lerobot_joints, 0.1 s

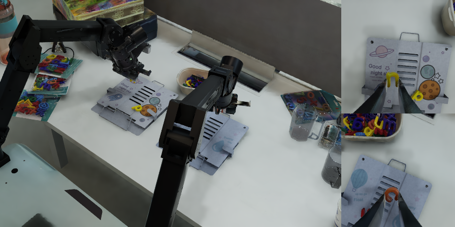R joints 15 126 111 -45 -6 -11, 524 -145 90, 43 23 -87, 46 -89 0, 22. L joints -16 123 106 -53 -9 -22, 478 172 78, 35 4 -94, 11 -99 -1, 19. Camera -370 -648 1054, 57 44 -70, 62 -79 1
{"right_j1.pos": 14.9, "right_j2.pos": 125.8, "right_j3.pos": 111.1, "right_j4.pos": -45.1, "right_j5.pos": -6.4, "right_j6.pos": -11.3, "right_grip.pos": 25, "left_j1.pos": -16.3, "left_j2.pos": 123.5, "left_j3.pos": 105.9, "left_j4.pos": -52.5, "left_j5.pos": -9.4, "left_j6.pos": -22.4, "left_grip.pos": 22}

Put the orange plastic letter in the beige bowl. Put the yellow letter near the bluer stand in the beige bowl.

{"right_j1.pos": 17.1, "right_j2.pos": 130.0, "right_j3.pos": 116.6, "right_j4.pos": -41.6, "right_j5.pos": -5.5, "right_j6.pos": -8.2, "right_grip.pos": 4, "left_j1.pos": -16.3, "left_j2.pos": 123.5, "left_j3.pos": 105.9, "left_j4.pos": -52.4, "left_j5.pos": -9.4, "left_j6.pos": -22.4, "left_grip.pos": 5}
